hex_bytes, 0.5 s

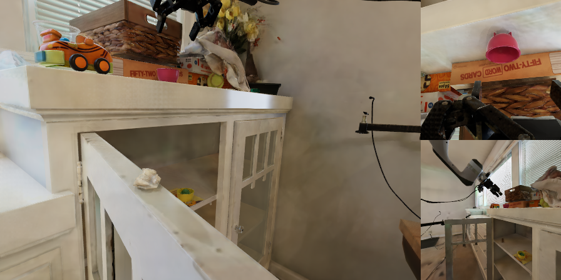R -89 -143 562, -42 69 58, -82 -1 -58, 81. Camera -31, 1 18 98, 100 -6 0

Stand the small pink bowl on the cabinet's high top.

80080280D8077FF7FA15B
